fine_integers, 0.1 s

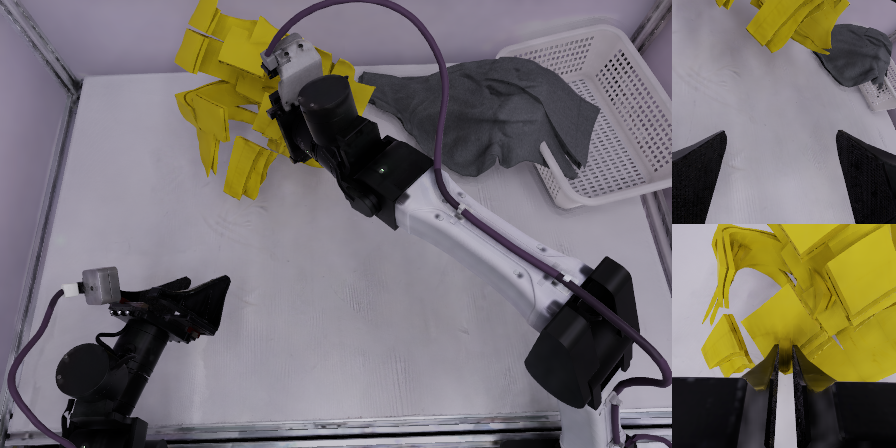R 468 100 247, 76 53 -37, 57 -82 -1, 9. L 255 230 166, 94 -33 -12, -19 -77 61, 88. Camera 35 32 856, 40 0 -92, -3 -100 -1
46764,10001,24723,-22520,-6939,-15190,897,25471,22973,16611,19431,3131,15321,8800

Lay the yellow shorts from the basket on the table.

49045,14553,29520,-20017,-6653,-17059,0,25474,22974,16632,19425,3128,15327,8800
